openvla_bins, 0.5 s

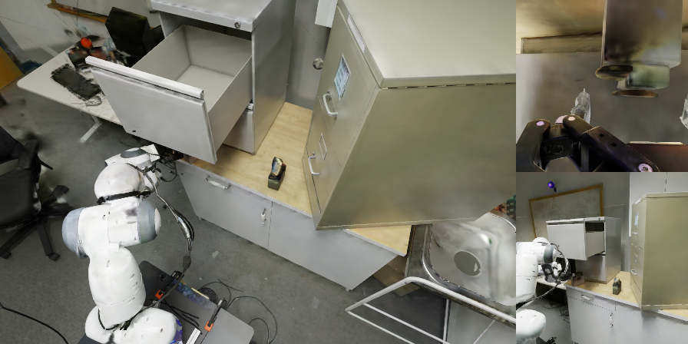R -359 -129 1269, 61 -35 71, -75 -53 39, 82. Camera 1104, 0 -57 -82

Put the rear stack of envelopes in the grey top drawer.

136 123 137 128 128 128 254
